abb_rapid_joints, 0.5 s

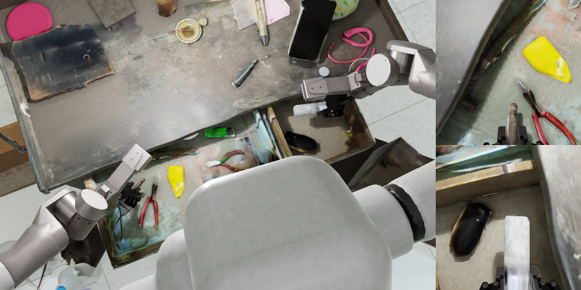R joints 52 86 -96 -105 24 11 35, 272 -333 -4, 10 34 -94, 97 -25 1, 28. L joints -63 71 116 -122 -54 34 6, 253 196 -17, 18 -30 -94, -87 -49 -1, 14. Camera 65 40 1050, 20 -8 -98, -37 -93 0
T_ROB_R: MoveAbsJ [52.3,86.5,-96.4,-105.1,23.5,11.2,34.8], vmax, fine, tool0;
T_ROB_R: g_MoveTo 28.4;
T_ROB_L: MoveAbsJ [-63.1,70.5,116.1,-121.9,-54.5,34.2,6.3], vmax, fine, tool0;
T_ROB_L: g_MoveTo 14.3;

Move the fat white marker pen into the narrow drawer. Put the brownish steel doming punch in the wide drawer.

T_ROB_R: MoveAbsJ [37.4,75.3,-90.3,-90.9,21.8,5.7,28.9], vmax, fine, tool0;
T_ROB_R: g_MoveTo 10.8;
T_ROB_L: MoveAbsJ [-55.1,64.9,115.6,-112.8,-53.0,28.4,8.4], vmax, fine, tool0;
T_ROB_L: g_MoveTo 0.0;
